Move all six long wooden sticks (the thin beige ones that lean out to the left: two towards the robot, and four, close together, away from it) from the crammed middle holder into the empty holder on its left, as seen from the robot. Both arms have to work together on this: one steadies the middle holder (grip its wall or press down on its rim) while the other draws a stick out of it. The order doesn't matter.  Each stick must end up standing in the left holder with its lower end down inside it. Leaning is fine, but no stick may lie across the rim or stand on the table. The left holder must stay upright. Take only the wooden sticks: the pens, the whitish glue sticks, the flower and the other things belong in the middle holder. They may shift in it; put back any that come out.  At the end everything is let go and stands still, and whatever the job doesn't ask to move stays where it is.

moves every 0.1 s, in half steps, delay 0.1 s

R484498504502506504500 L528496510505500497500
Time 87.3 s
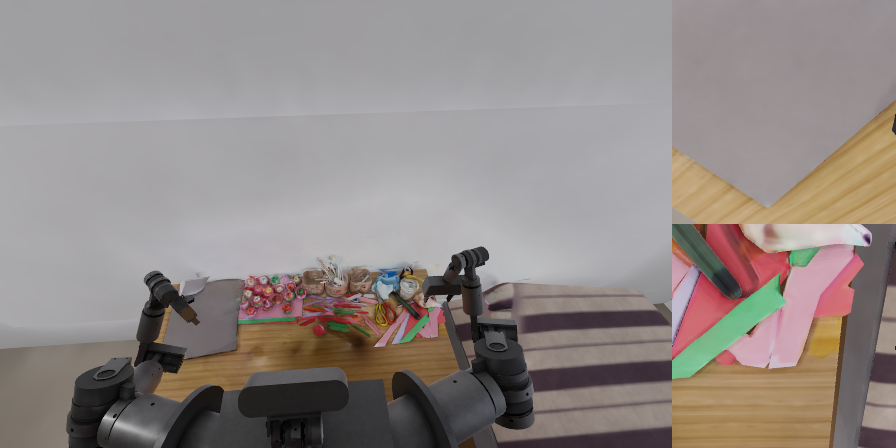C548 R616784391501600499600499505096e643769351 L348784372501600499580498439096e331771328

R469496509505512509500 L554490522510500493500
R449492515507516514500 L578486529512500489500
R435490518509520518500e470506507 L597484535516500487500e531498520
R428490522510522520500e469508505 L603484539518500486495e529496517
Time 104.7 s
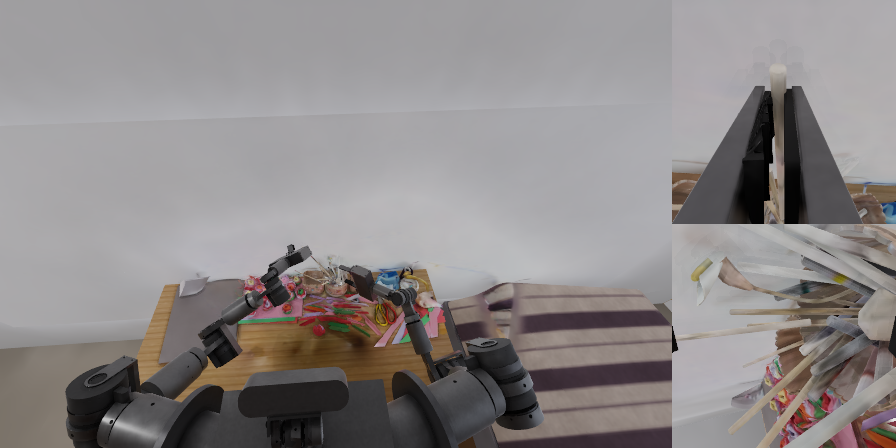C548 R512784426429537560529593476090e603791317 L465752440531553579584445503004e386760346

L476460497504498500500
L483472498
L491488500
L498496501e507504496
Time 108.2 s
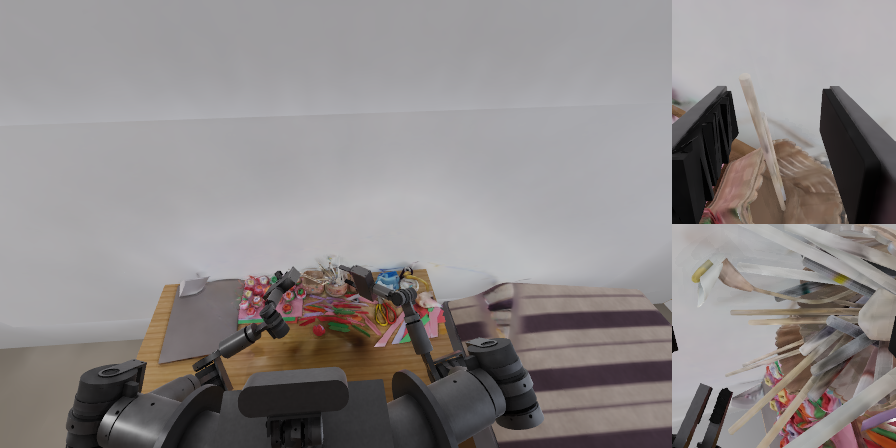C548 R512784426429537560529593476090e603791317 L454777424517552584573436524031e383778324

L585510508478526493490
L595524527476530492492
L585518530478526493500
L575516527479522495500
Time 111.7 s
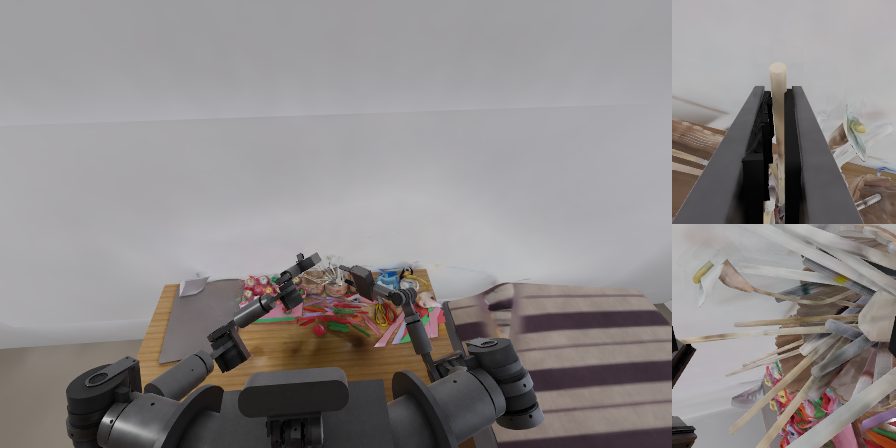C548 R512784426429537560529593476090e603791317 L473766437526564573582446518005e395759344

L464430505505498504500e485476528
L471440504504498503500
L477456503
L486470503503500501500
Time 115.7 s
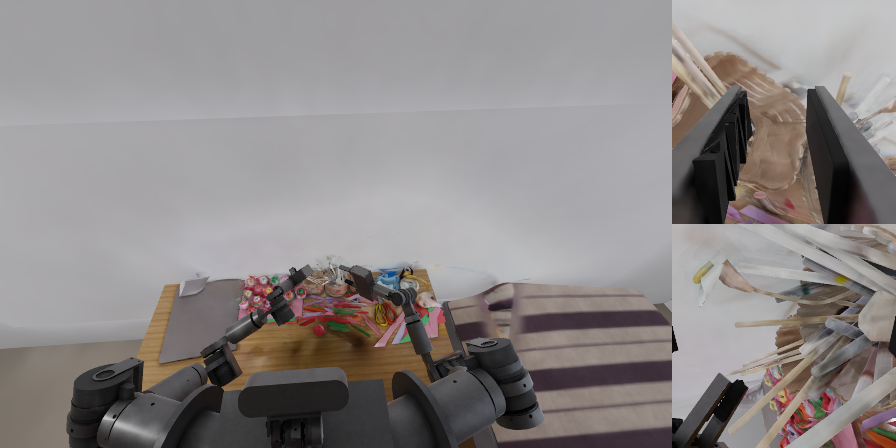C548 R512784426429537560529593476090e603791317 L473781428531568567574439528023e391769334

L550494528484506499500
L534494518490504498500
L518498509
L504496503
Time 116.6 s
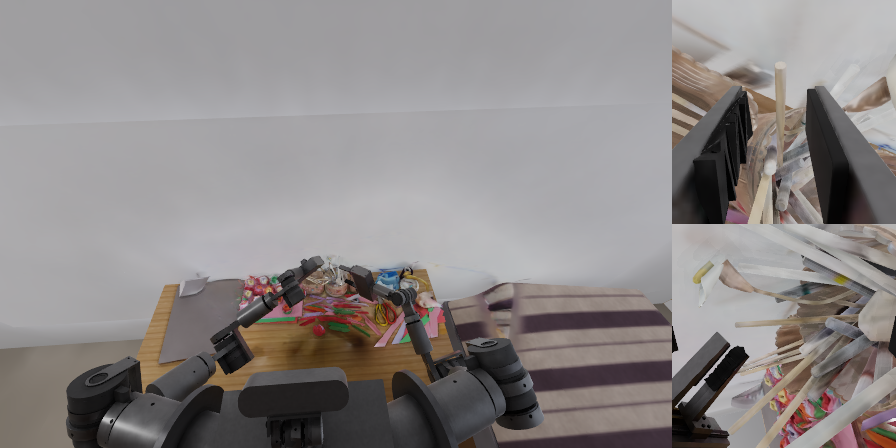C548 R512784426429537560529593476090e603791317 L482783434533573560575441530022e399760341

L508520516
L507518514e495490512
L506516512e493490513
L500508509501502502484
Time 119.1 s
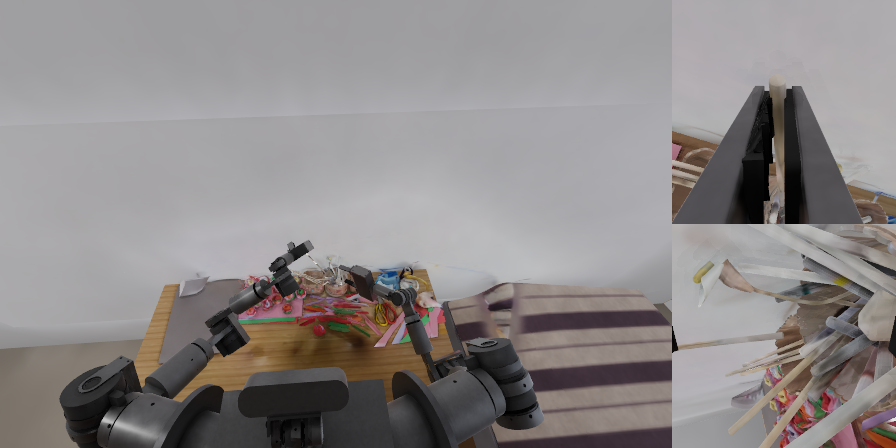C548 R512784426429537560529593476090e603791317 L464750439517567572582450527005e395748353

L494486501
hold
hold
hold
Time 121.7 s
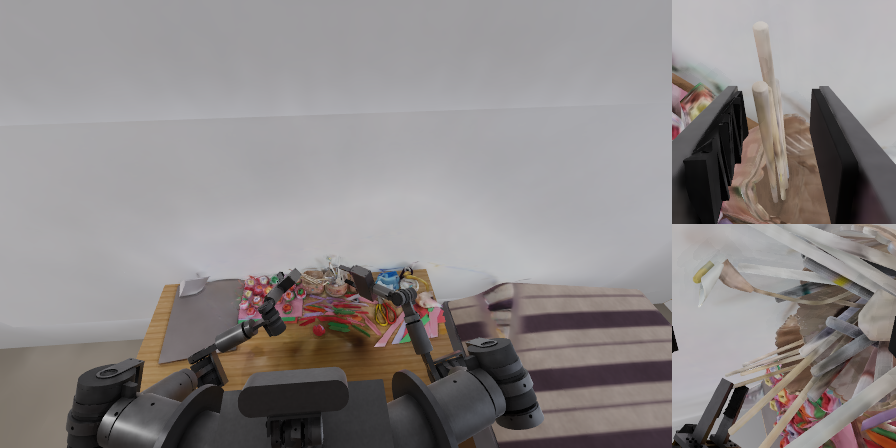C548 R512784426429537560529593476090e603791317 L453783426519555581570434528035e376777327

hold
hold
hold
L495488482
L492476463
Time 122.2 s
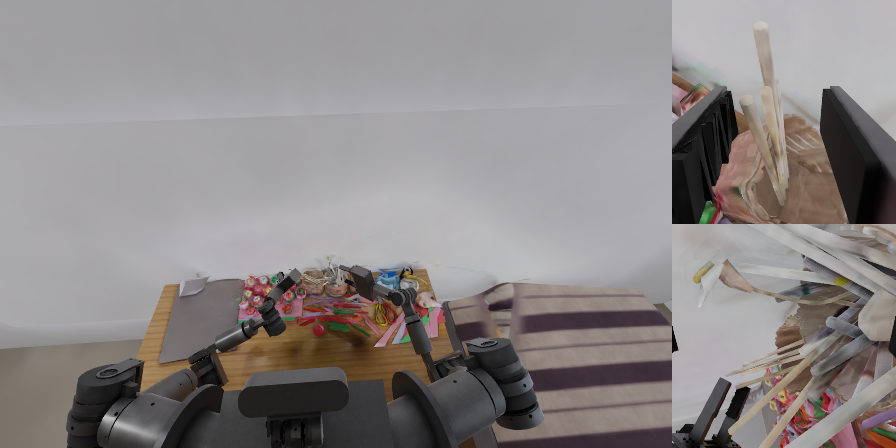C548 R512784426429537560529593476090e603791317 L452782424519555581570434528035e377777327

L518472452499504503500
L546470445500510504500
L575480457501514506491
L594494469501514506491
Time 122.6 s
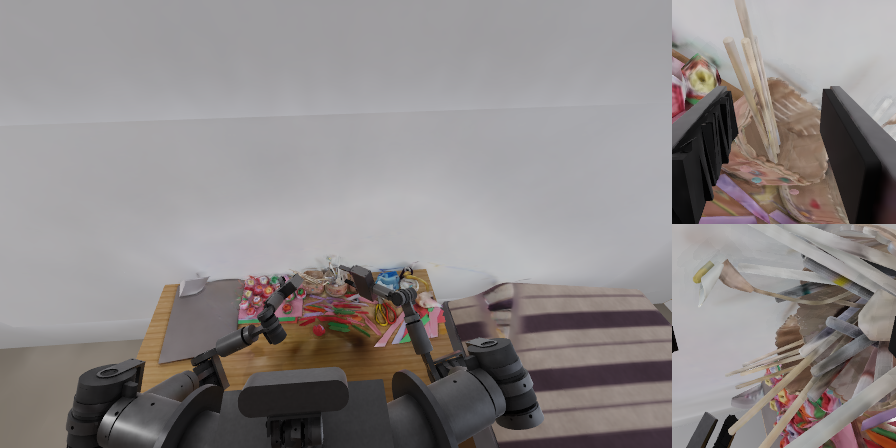C548 R512784426429537560529593476090e603791317 L461777414522556580574437524029e382777326

L589496476501514506495
L579496479501512506500
L557496484500508504500
L537496490499506503500
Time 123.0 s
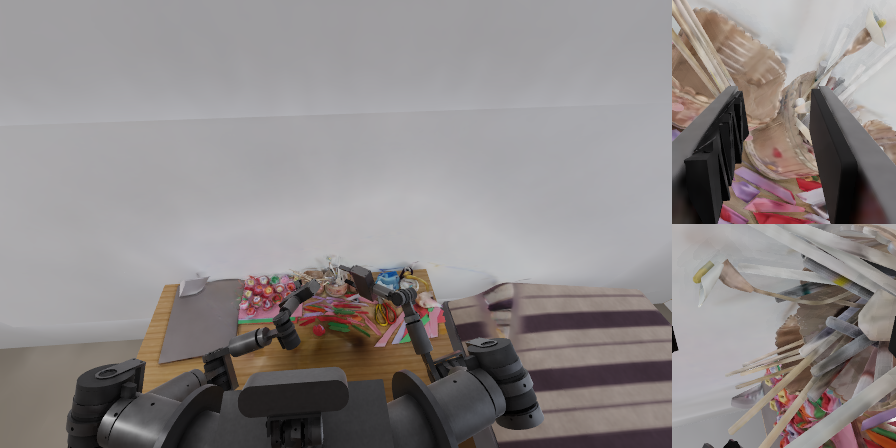C548 R512784426429537560529593476090e603791317 L478776409526557578578440518026e391774327

L520498494
L504498500
L500500500
hold
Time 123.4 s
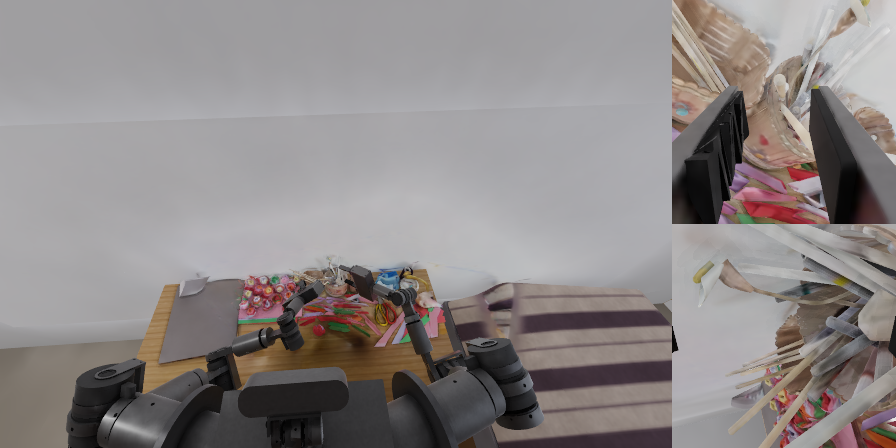C548 R512784426429537560529593476090e603791317 L480776409527557578578440517025e394773327

L506508511501500497500
L509516522500498496500
L505518522
L507514521
L506512520
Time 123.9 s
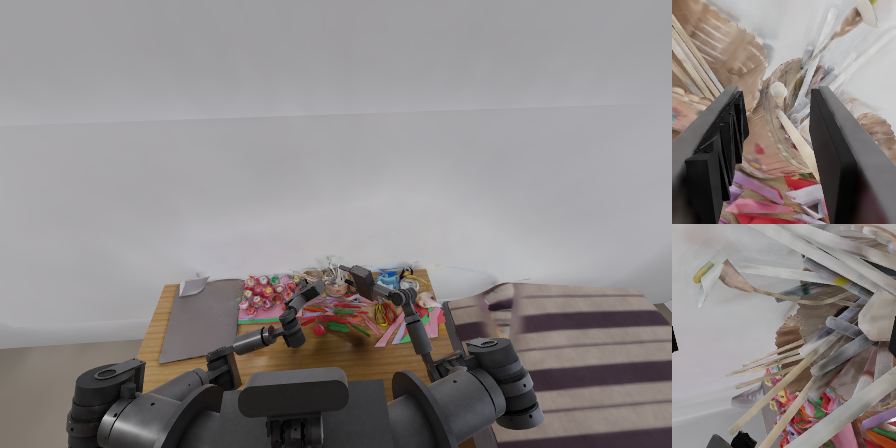C548 R512784426429537560529593476090e603791317 L482780414527557578577439517025e394772328

L506512517
L506512515
L505510513
L502506508499500498481
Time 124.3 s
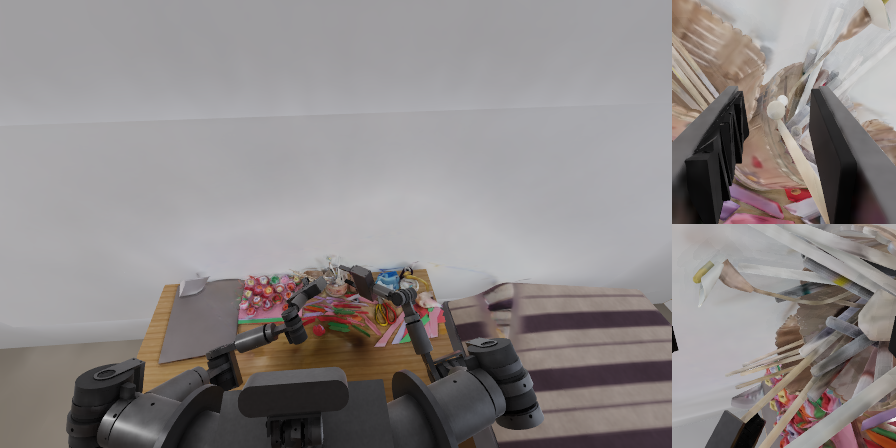C548 R512784426429537560529593476090e603791317 L483782417527557578577439517025e394772329

L501502502499500498481
hold
hold
hold
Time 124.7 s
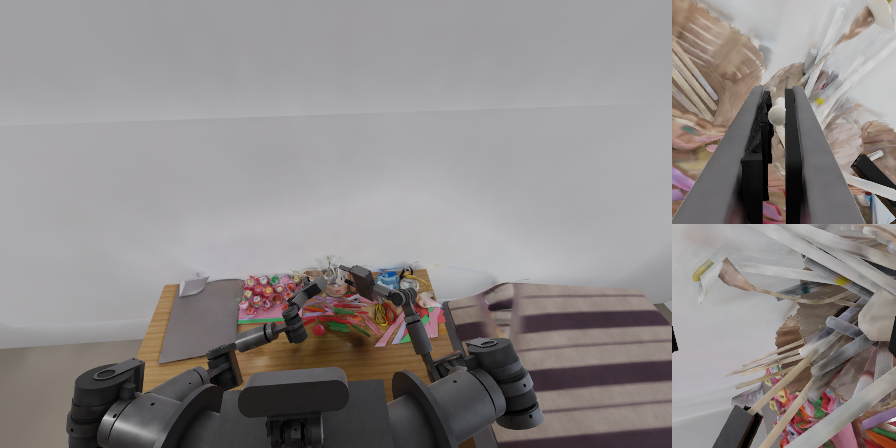C548 R512784426429537560529593476090e603791317 L483782417528557578577438518005e394772329

hold
hold
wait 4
L488484490498498501500
L477468482
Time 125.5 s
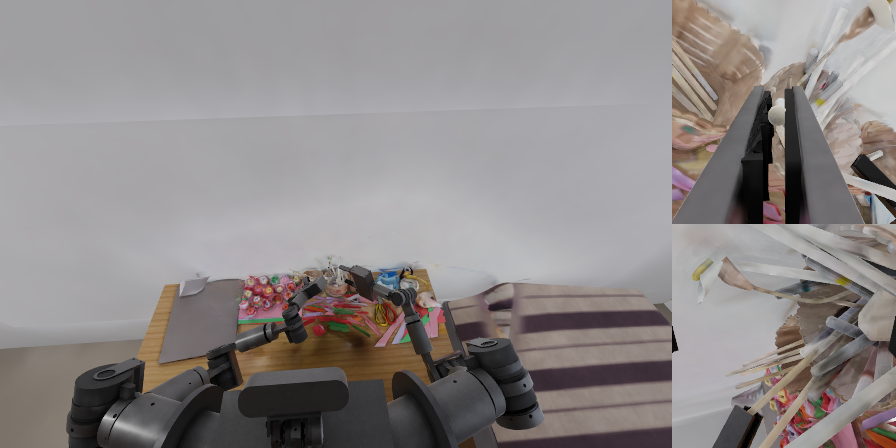C548 R512784426429537560529593476090e603791317 L482781416527557577577439519005e394772329

L469450471
L459436460
L458430459
L456426458
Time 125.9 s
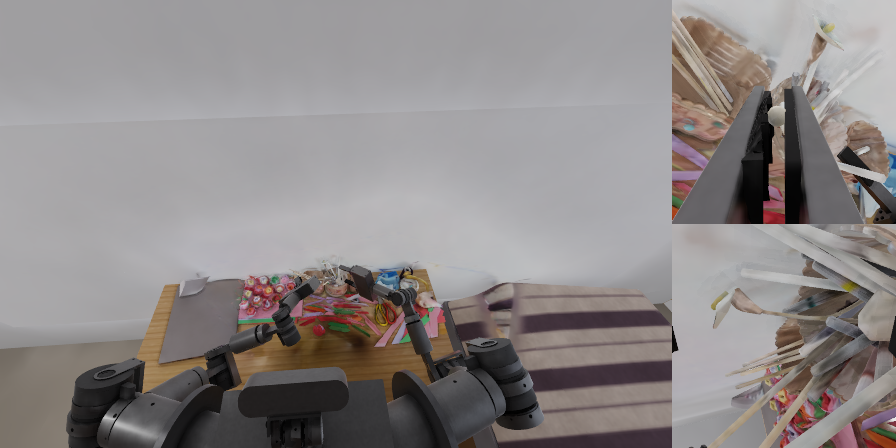C548 R512784426429537560529593476090e603791317 L474768408527558577577439519005e393771330

L456416476492504502500
L453410493484508504500
L466418517484512504500
L474434533479512504500
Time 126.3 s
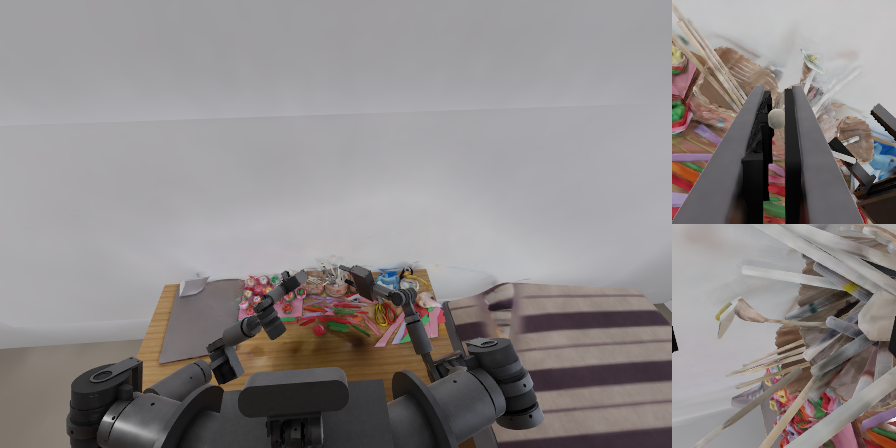C548 R512784426429537560529593476090e603791317 L464751406529566569580443521005e395765337

L483452533486508503500
L490470528489506501500
L494488514494504501500
L498494505
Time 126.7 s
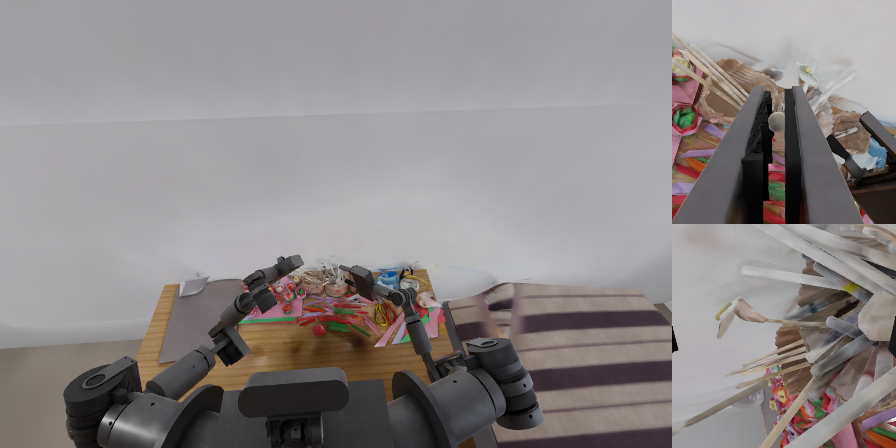C548 R512784426429537560529593476090e603791317 L462744412531573561581446523005e397756346

hold
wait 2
R500502500 L479508507494498497500
L455516514488498490500
L442538523483498484500
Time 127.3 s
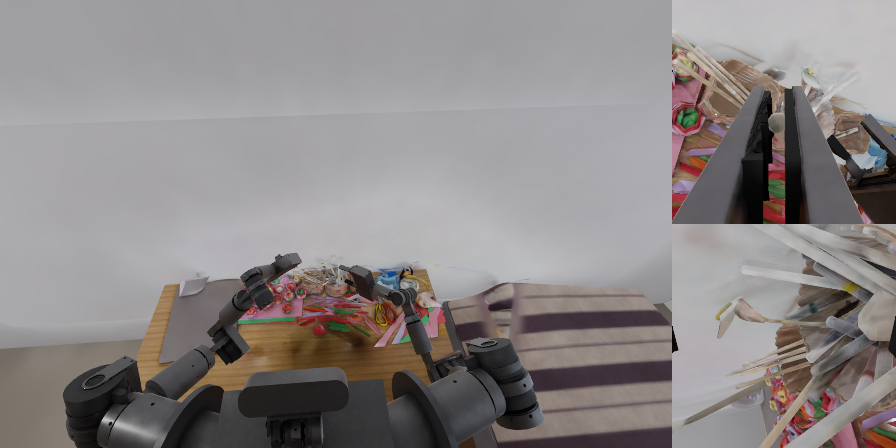C548 R512784426429537560529593476090e603791317 L457746413533574558579445525005e394757346

L435560531477496482500
L459578526479496486500
L488588520483498489500
L498588514486498491500
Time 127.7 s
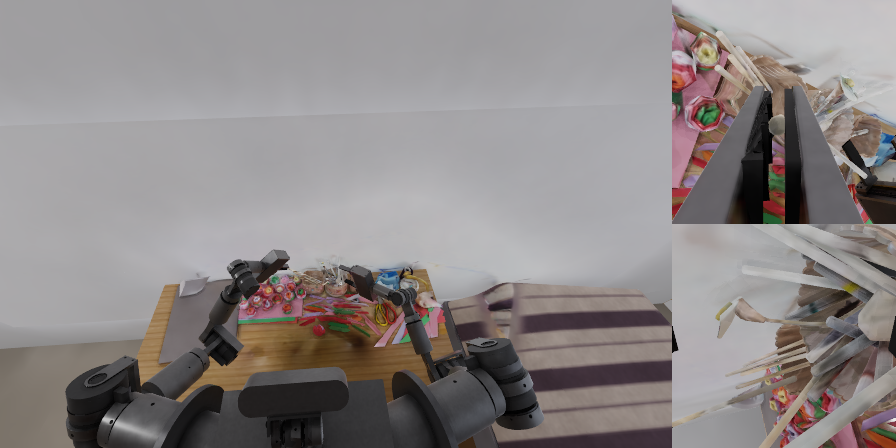C548 R512784426429537560529593476090e603791317 L449762419541578547572440536005e386764343

L501582511489498492500
L506566508493500495500
L507548505495500498500
L508538503
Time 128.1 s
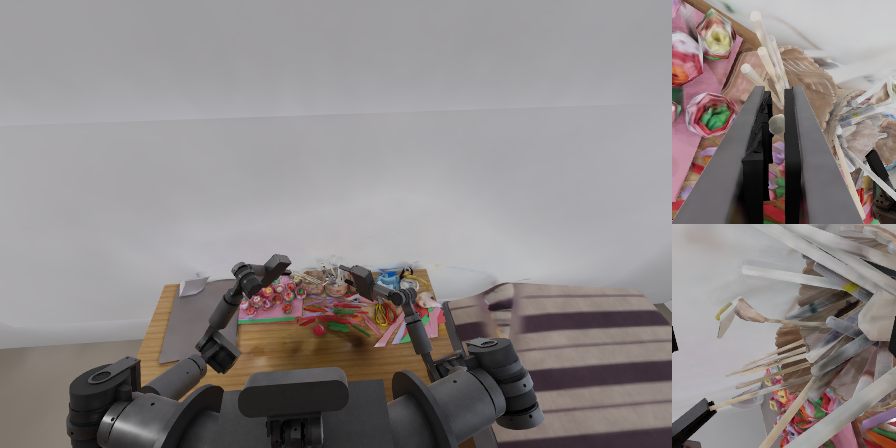C548 R512784426429537560529593476090e603791317 L450776421544579543569439540005e384769338

R500504500 L507532501497498499500
L504518500
L502504499
hold
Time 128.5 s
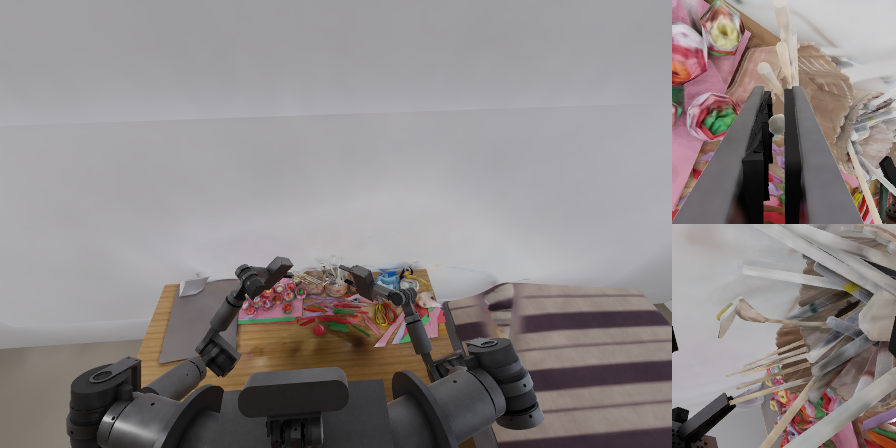C548 R512784426429537560528593476090e603791317 L451780421544579542568440541005e384770336

hold
R501502497 L500500500500500500526
L500500500500500500526
L500500500500500500507
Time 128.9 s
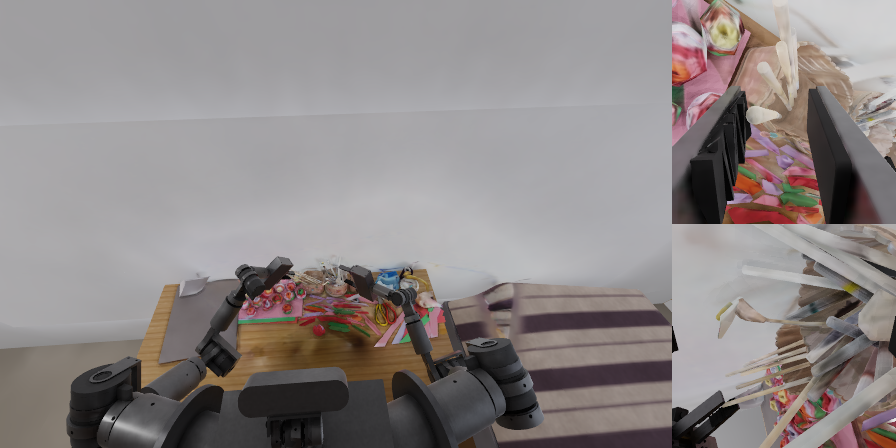C548 R512784426429537560528593476090e603791317 L451780421544579542568440541031e384770336

hold
R500502500
hold
L491484491
L483468484
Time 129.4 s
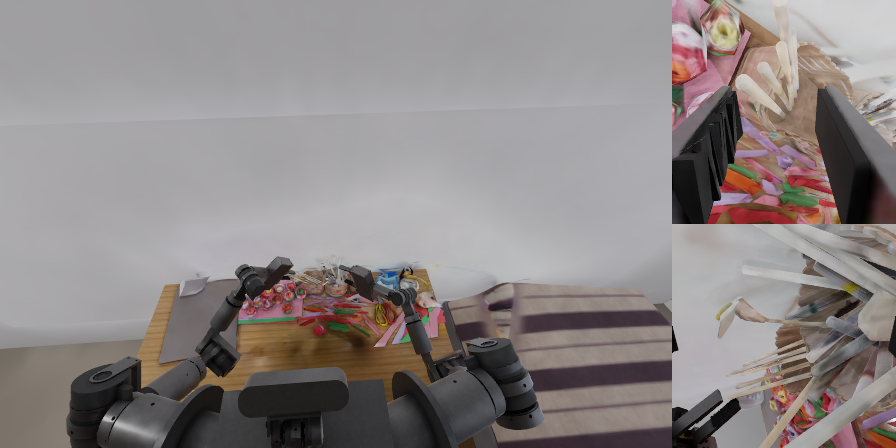C548 R512784426429537560529593476090e603791317 L451779420544579542569440541031e384770336

L498462474510504506500
L517462464518508513500
L551486467524512519500
L575506475531514525500
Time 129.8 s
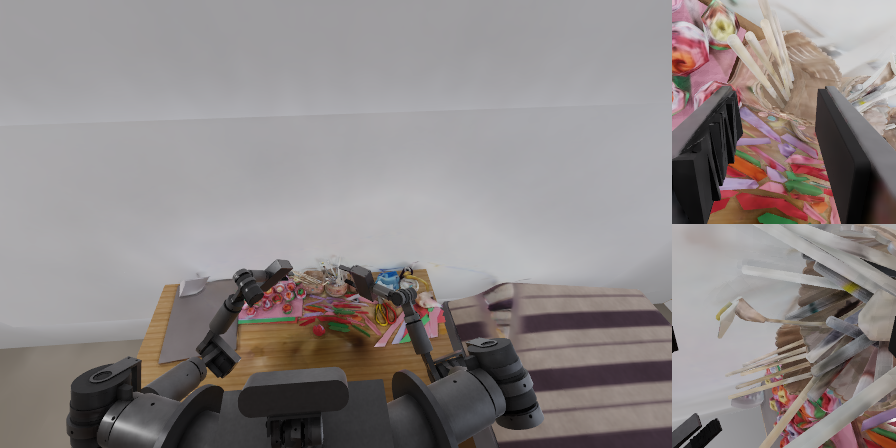C548 R512784426429537560529593476090e603791317 L455772414539577550576442530031e386770335

L582514471533514528495
L580514472530514527495
L582512471530514527500
L578512473530514527500
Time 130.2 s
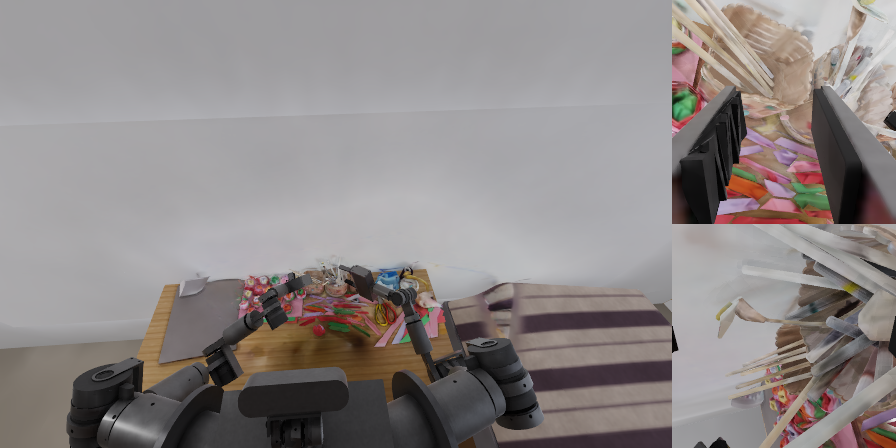C548 R512784426429537560529593476090e603791317 L472775408529570565589455509027e393770332

L569510478524512521500
L560508480523510518500
L542508485516508514500
L528506490510506511500
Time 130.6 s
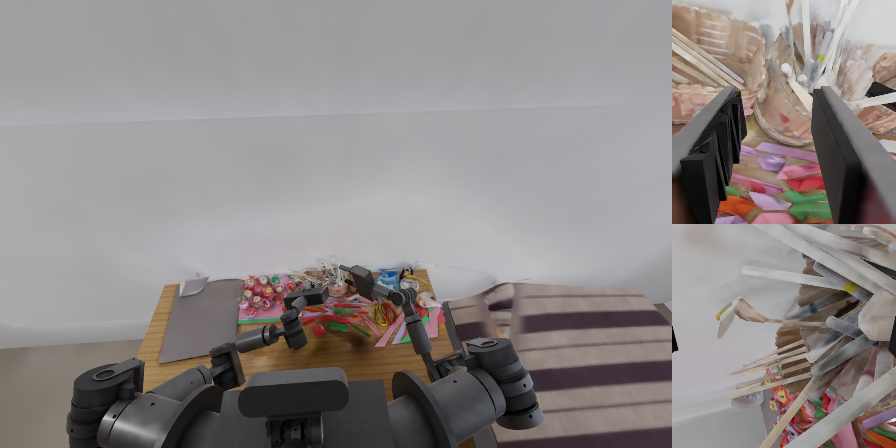C548 R512784426429537560529593476090e603791317 L485777404525563574595468495027e398769330

L515502494505502506500
L504500498
hold
hold
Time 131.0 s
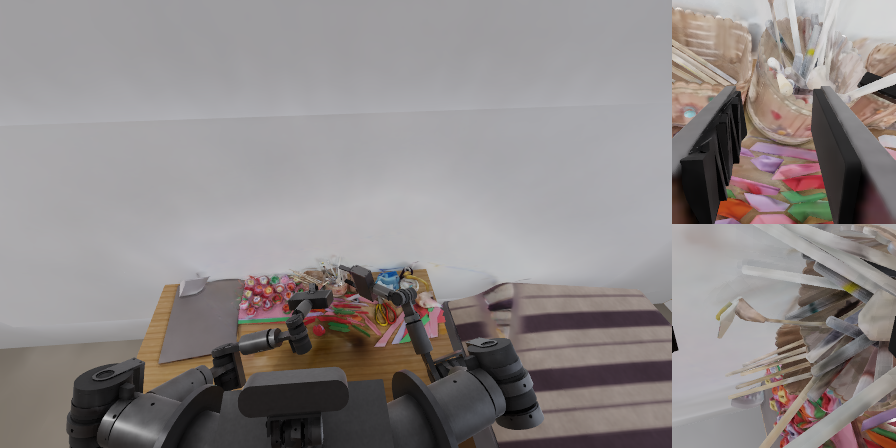C548 R512784426429537560529593476090e603791317 L487777404524562575595470493027e401768330

hold
L507510514502500504500
L513520529505498509500
L510520528502498508500
L507516523
L507516521
